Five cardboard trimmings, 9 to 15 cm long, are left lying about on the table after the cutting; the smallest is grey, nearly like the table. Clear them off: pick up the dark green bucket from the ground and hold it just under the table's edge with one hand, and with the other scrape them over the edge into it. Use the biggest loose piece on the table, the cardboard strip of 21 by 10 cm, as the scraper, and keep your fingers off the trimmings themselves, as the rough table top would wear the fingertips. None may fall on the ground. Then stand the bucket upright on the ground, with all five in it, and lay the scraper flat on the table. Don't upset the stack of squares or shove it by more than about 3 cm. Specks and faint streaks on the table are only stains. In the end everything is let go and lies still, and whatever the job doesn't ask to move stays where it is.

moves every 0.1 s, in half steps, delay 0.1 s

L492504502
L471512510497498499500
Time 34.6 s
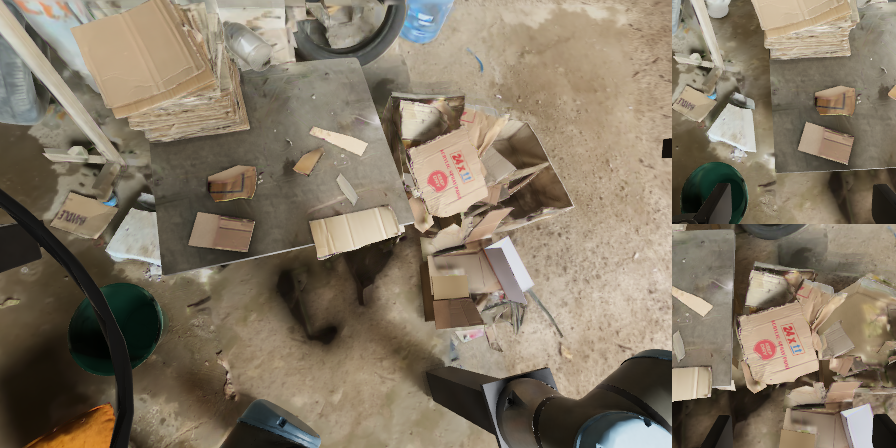C569 R614569304489587548598502519087 L437568270492587548598499518087

L440528518496496497500
L406546526493492495500
L374564529492490493500
L350588530488488490500
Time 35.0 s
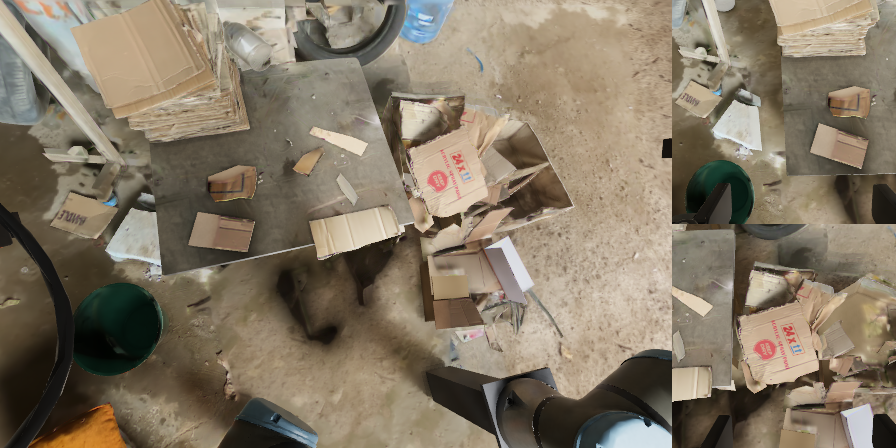C569 R614569304489587548598502519087 L425574273492589545598498521087

L327610525488486490500
L314634516486484489500
L305660503485482487500
L306684486486482485500
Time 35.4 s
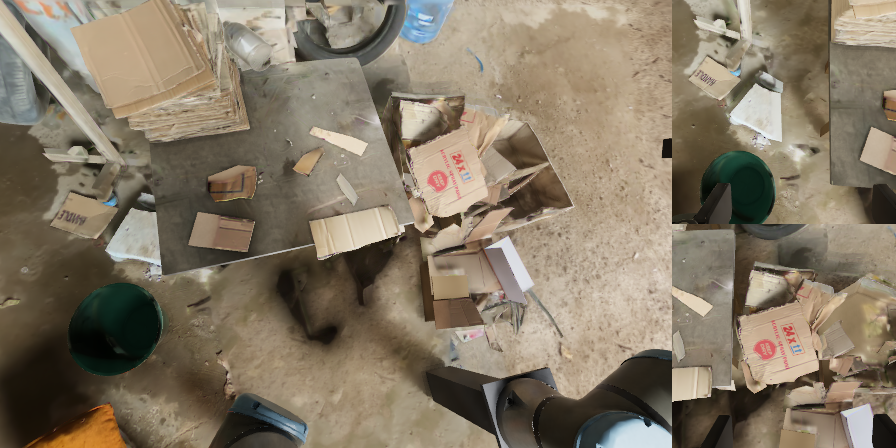C569 R614569304489587548598502519087 L394594277494592538595493531087

L310706471486482485500
L323726453488482484500
L340744438485482483500
L365754421487482482500
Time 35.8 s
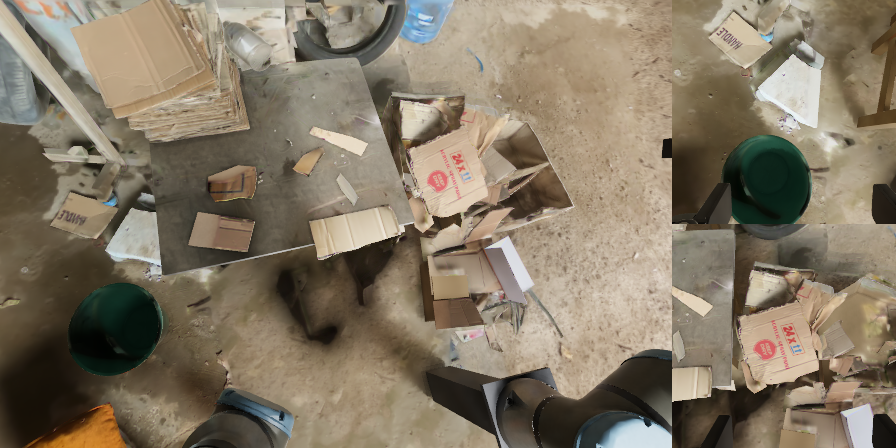C569 R614569304489587548598502519087 L361632272500596529590488542087

L391760411487484482500
L418756402488484481500
L447750401490484480500
L470736403491484482500
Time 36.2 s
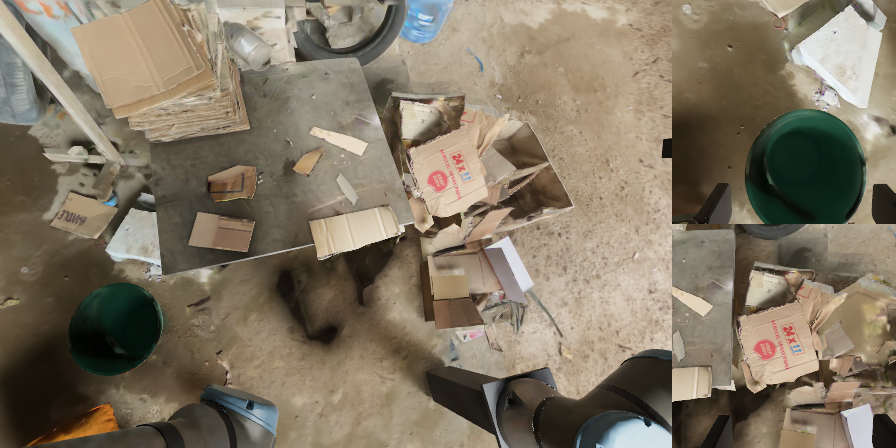C569 R614569304489587548598502519087 L343678256508597522583481552087

L492716408493486486500
L508692416494490487500
L519664426494492487500
L524634441496492488500
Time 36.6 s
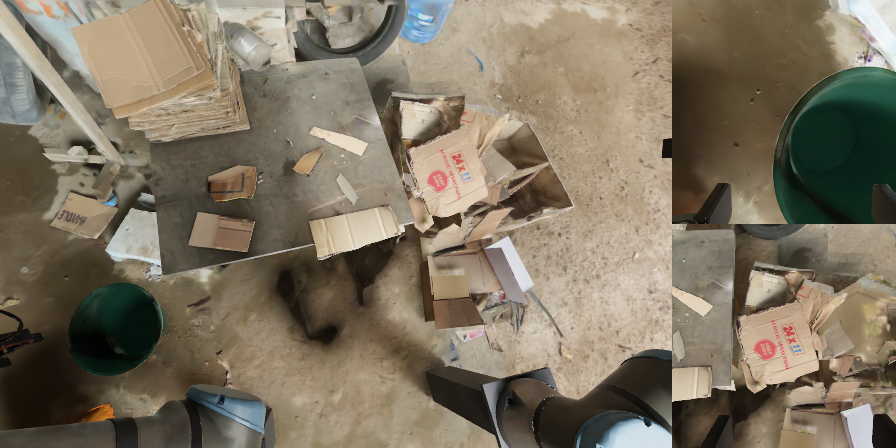C569 R614569304489587548598502519087 L341716240516597518577476560087

L521598456496494493500
L514560473
L508526489
L503506496
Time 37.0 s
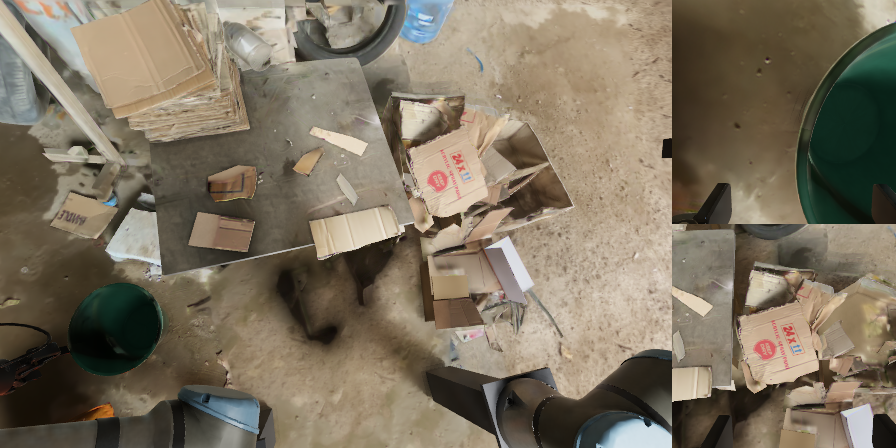C569 R614569304489587548598502519087 L344732233519597517574474563087

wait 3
R497502504
R488508512501502502500
R472518525500504504500
R455532540502506508500
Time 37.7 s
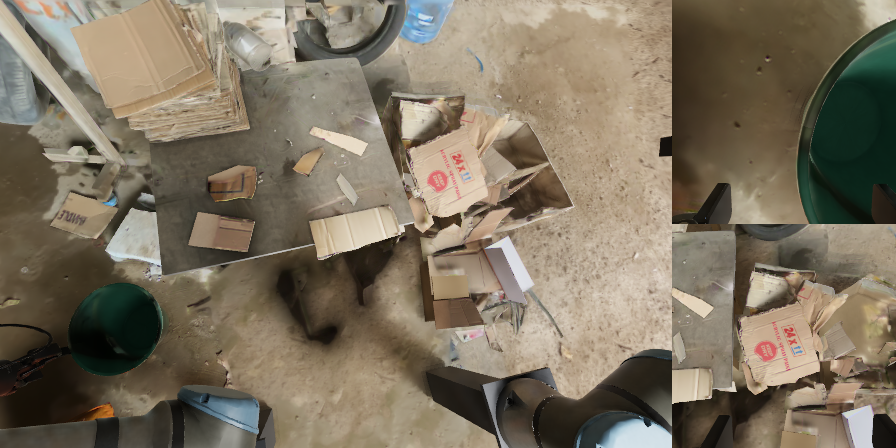C569 R614569305489587548598502519087 L345733233519597517574474563087

R440542550501508511500
R425554557502510513500
R412564561500510513500
R401576562499512516500
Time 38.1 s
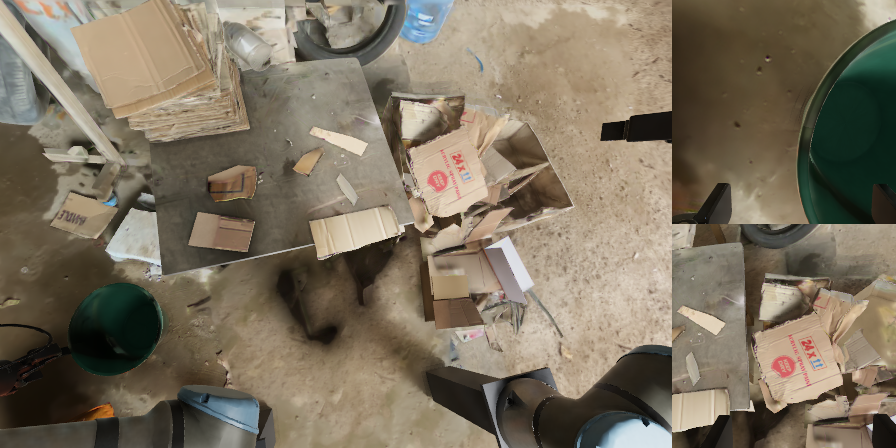C569 R604575313486586549599508515087 L345733232519597517574474563087

R392584558498514519500
R384594550497514521500
R378604542498514523500
R377612532498516523500
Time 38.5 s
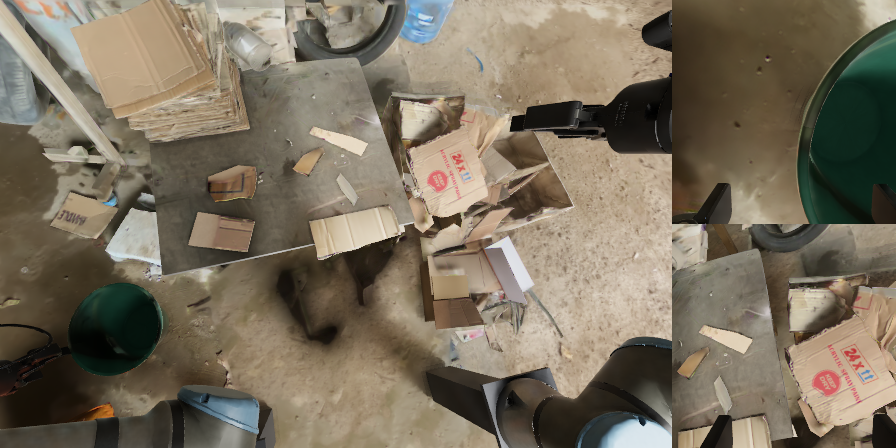C569 R583592324479584550598521506087 L345733232519597517574474563087

R376618519497516526500
R380618506494516525500
R385622492494516528500
R390620476491516527500
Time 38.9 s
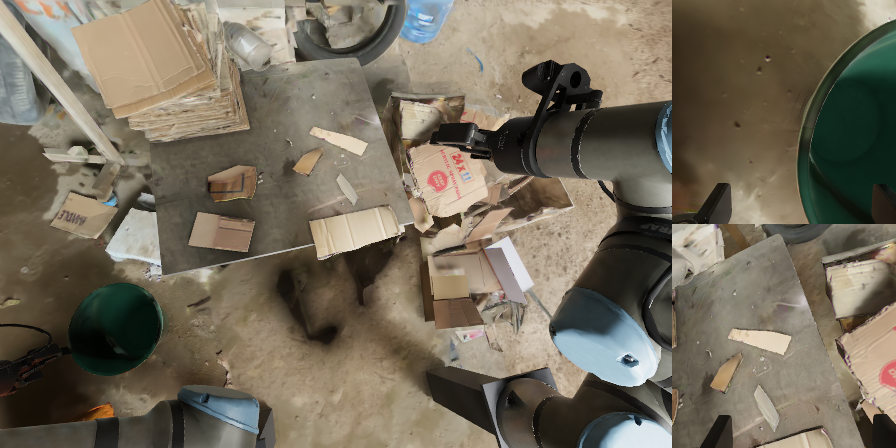C569 R561613327471581551593537496087 L345733232519597517574474563087

R403620465492516529500
R413612454489514528500
R424608446487514529500
R434598439486514527500
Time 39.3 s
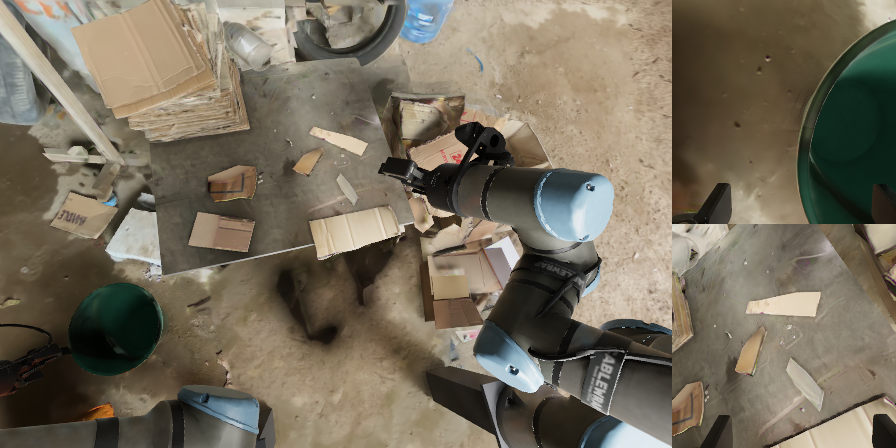C569 R543633321461577550584552484087 L345733232519597517574474563087

R445590434486514527500
R457580430487512524500
R468570431486510522500
R476560434486510520500
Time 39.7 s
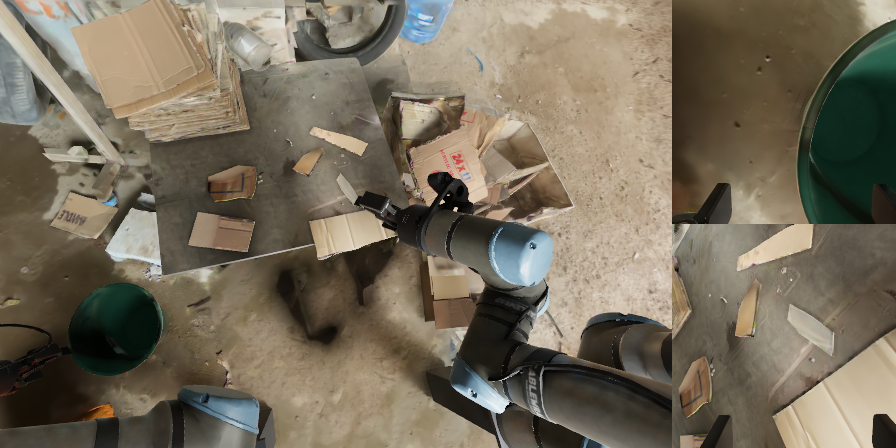C569 R533649309453574547573563473087 L345733232519597517574474563087

R482550437486510520500
R488542444486508518500
R495534449487506515500
R497526457490506512500
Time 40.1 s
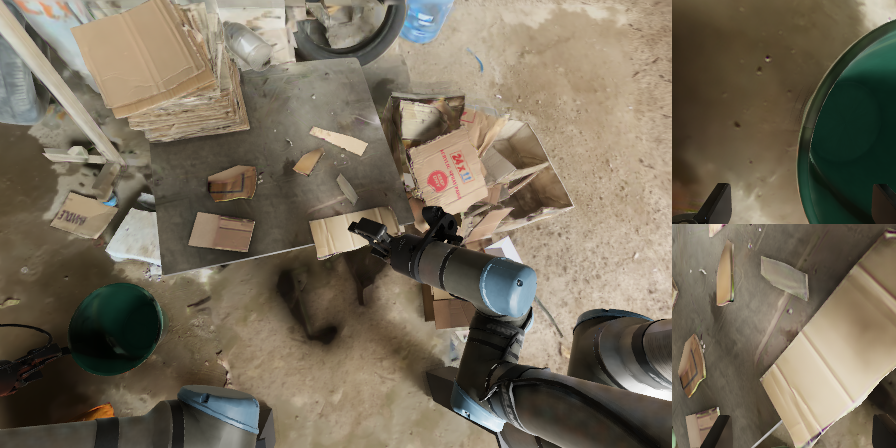C569 R530657298446572544563569464087 L345733232519597517574474563087

R498520463492504511500
R498514474495504507500
R501508484496502504500
R501504493
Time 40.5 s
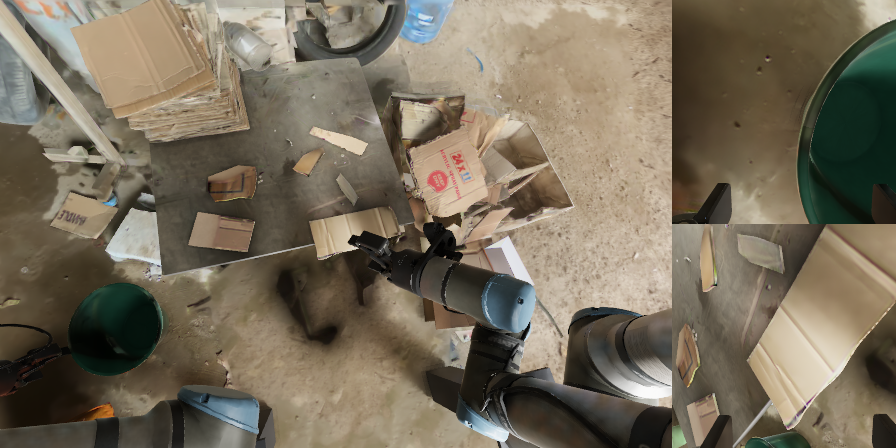C569 R530660293443571542558571459087 L345733232519597517574474563087

hold
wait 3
L504512503
L506522508
L510532511
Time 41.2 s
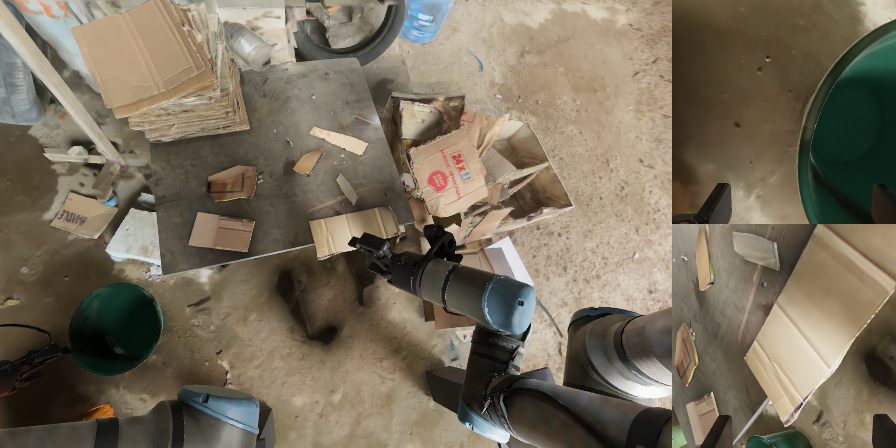C569 R530661292443571541557571458087 L345734233519597517574474563087

L507526510
R495508503509500513500 L506524508
R491518504519500524500 L506524508
R492530506525502532492 L507528510500498500491
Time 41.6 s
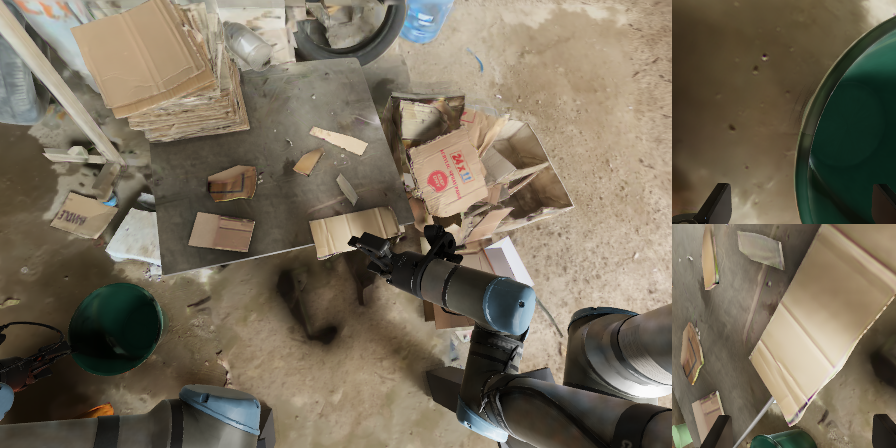C569 R529661292439567543554575460087 L346738234519597517574474563087

R492530506525502532492 L506528508500498500491
R492528506526502534488 L504528509500500500480
R491528504526500534500 L505528506502500499489
R489526505526500534492 L506528508502500499478
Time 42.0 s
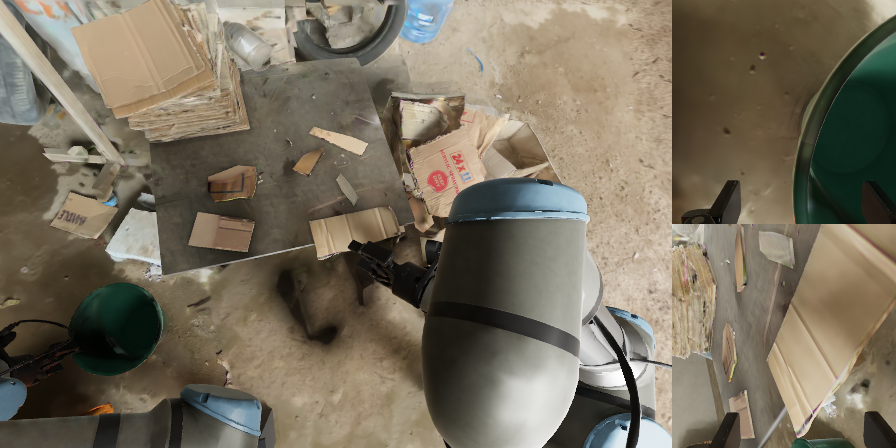C569 R528666293428545553536590473077 L347743235519597517573474563072

R488526508526500534500 L505528506500500500489
R485524510521500530485 L505528506500500500477
R486522512520500526489 L505530506500500500488
R480516514515500522478 L504520504500500500460
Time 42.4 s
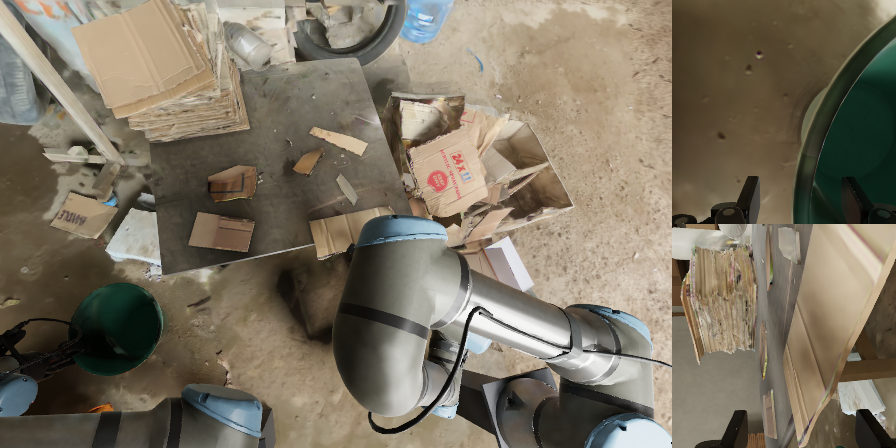C569 R526670294422523558518597486071 L348747236519597517573474563055

R480516514516500519488 L501510502500500500460
R478512515513500518477 L500500500500500500460
R478512515514500520488 L500500500500500500472
R481508516509500513482 L500500500500500500487
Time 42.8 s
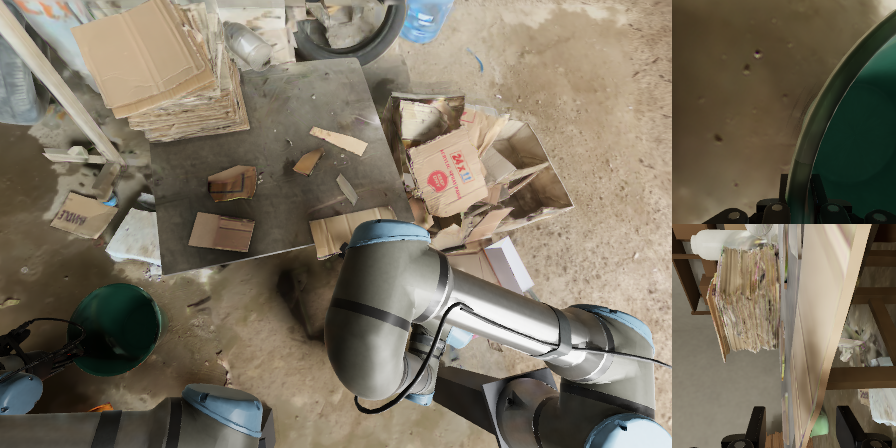C569 R522673297420505559504600497043 L349750236520597517573474563008

R484506512504500504492
R492502506499500498464
R495498503500500500470
R498496501501500502470 L500488500
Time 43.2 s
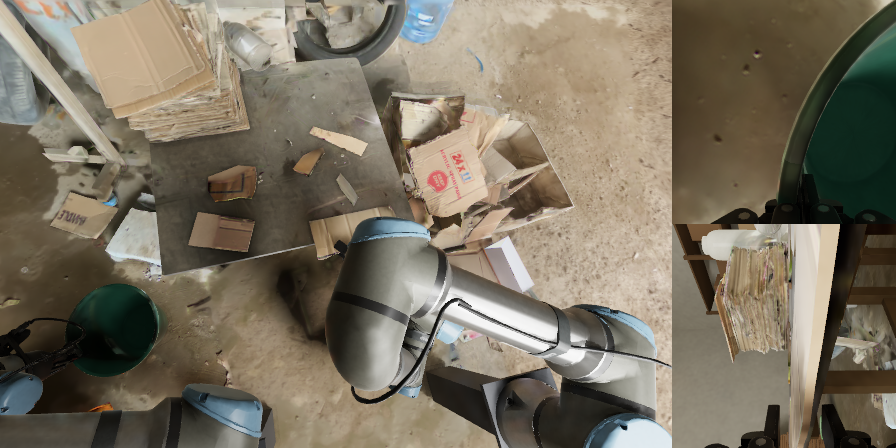C569 R519674299420501559500600500024 L349750237520596517573474563004

R498496501501500502481 L500476500
R500498500500500500495 L500466500
L499468503
R500488500 L501470502
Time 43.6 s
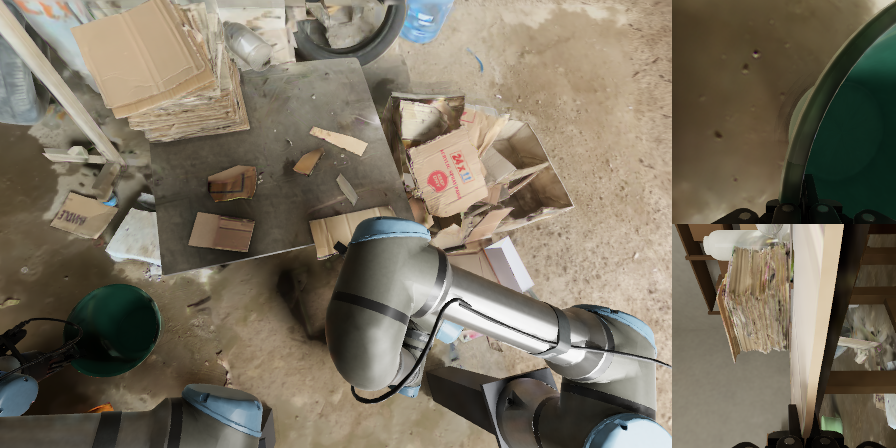C569 R519674299420500559500600500004 L349746236520597517573474563003

R498476501 L504470503
R498470501488500499496 L508468503
R500472500478500495497 L509470505
R500472500471500494497 L513470505
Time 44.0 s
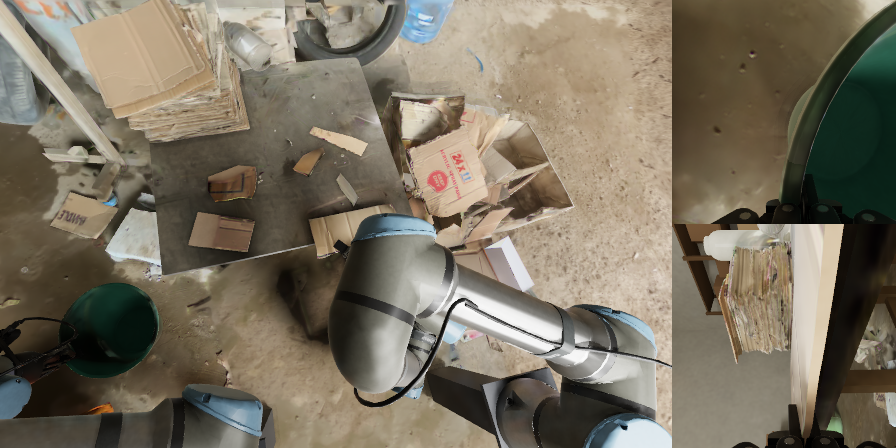C569 R519670299420503559501600496004 L350741236520597517573474563003

R500470500472500494497 L513472505
R500472500472500494496 L516470505
R500470500471500492497 L514472506
R499472503470500493497 L514470506
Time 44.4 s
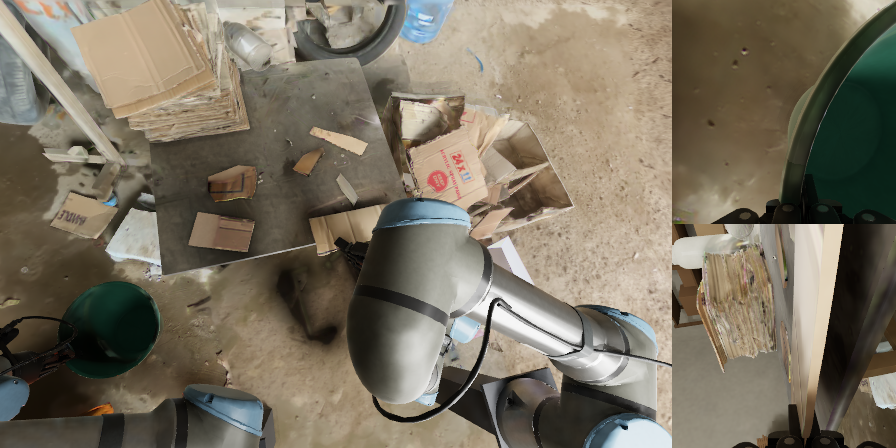C569 R519665299420517557505597478004 L353737237520597517573474563003

R497470504470500493497 L513472505
R496472504467502492497 L514472506
R494472505465500493496 L516472505
R495474507462500492496 L516472505
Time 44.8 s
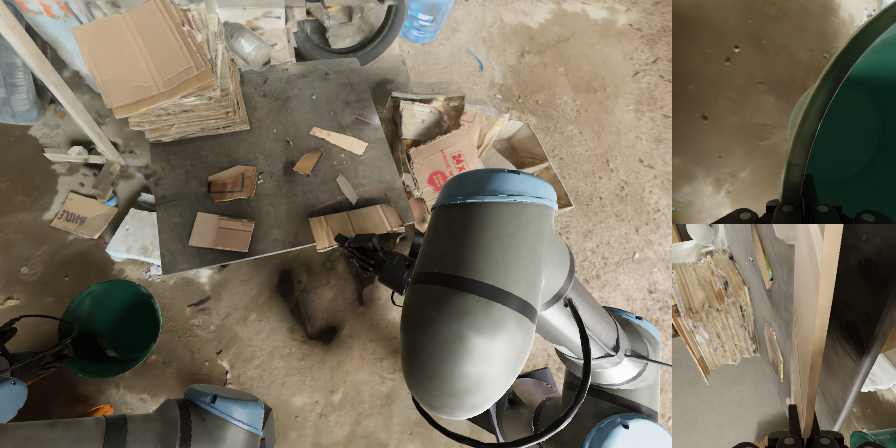C569 R519661300421530554509592462004 L355733237520597517573474563003

R493474508462500492497 L515470504
R493474508462500492497 L514472506
R493472508465500493496 L514470506
R494474510465500493497 L514472506
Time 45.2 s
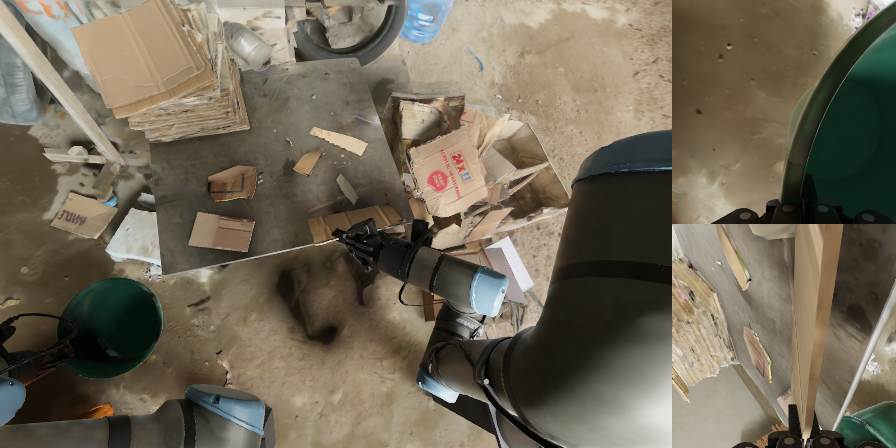C569 R517657301423546545514580442004 L358728238520597517573474563003

R493472508464500491497 L515470504
R491472509462502492497 L516472505
R490472507462500492497 L516472505
R490472507463500494497 L514472506
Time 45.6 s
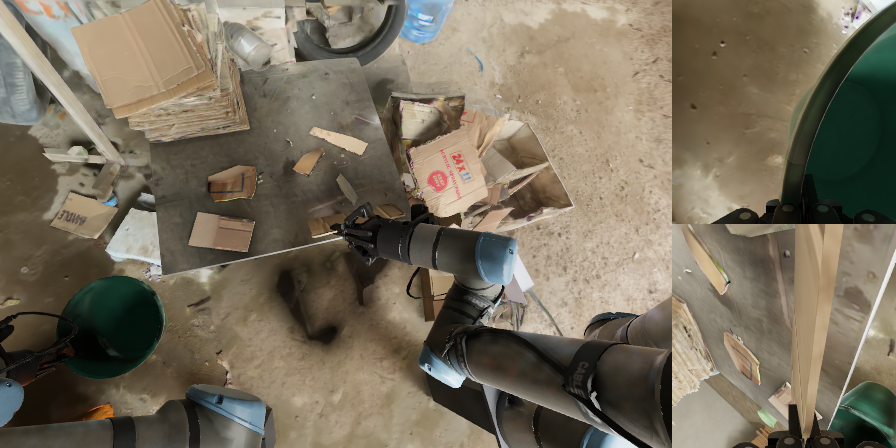C569 R516652303427561531518561423004 L361723239520597517573474563003

R493472508464500491497 L513472505
R496480506478502495497 L509480505
R497490504490500498497 L504490503
hold
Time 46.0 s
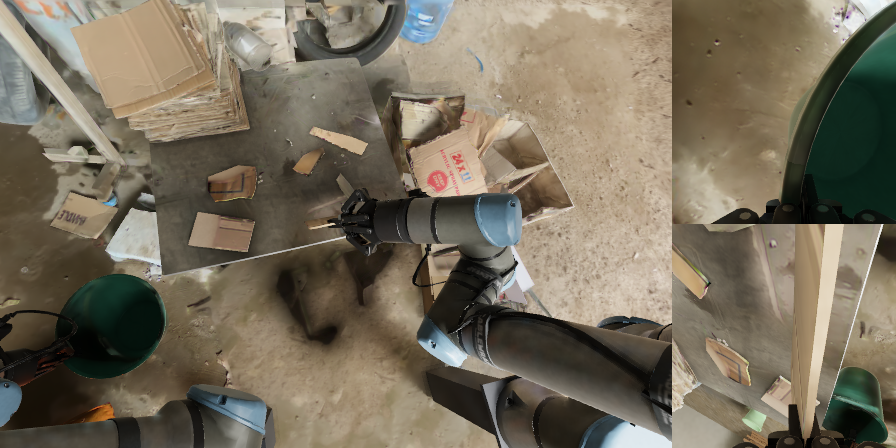C569 R515648304430568519520545413004 L363719239520597517573474563003

hold
hold
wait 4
L521496516
L578486551
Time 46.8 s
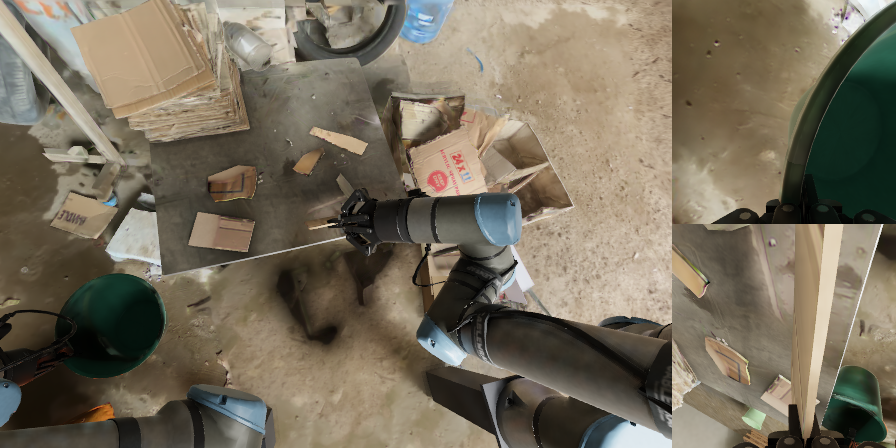C569 R515648304429568519521545413004 L364719239520597517573474563003

L660470593501500497497
L736456613502500495497
L787446604501500493497
L696464559
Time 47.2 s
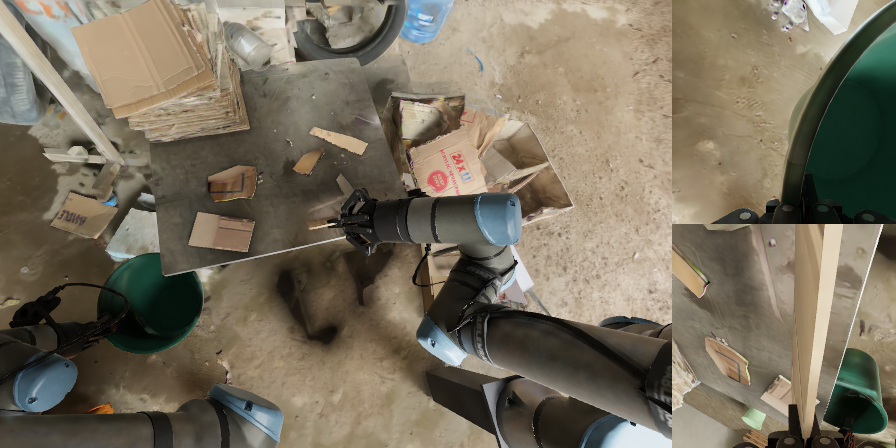C569 R515648304429568519521545413004 L394713255522596518573472563003

L697462534500500496497
L698462514502500495497
L749454502501500493497
L657470492
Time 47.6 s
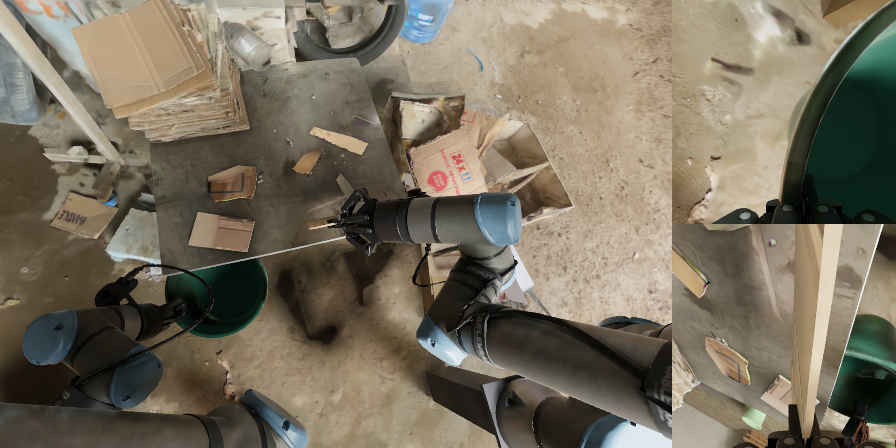C569 R515648304429568519521545413004 L434705261525595518572469563003

L570486492
L517496498
hold
hold
